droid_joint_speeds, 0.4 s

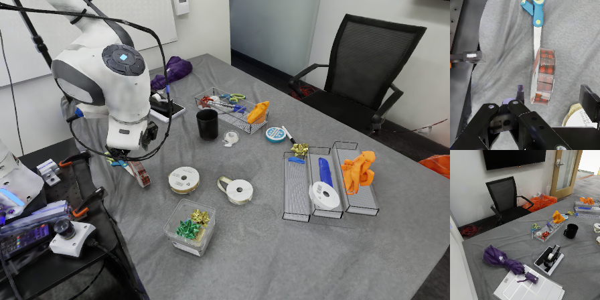R joints -16 1 -17 -149 24 131 27, 327 -145 152, -7 41 -91, 98 18 0, 64. Camera 255 -730 624, 41 62 -67, 81 -58 -4

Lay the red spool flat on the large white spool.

[-0.01, 0.09, 0.00, 0.00, 0.10, 0.06, -0.02, 0.28]
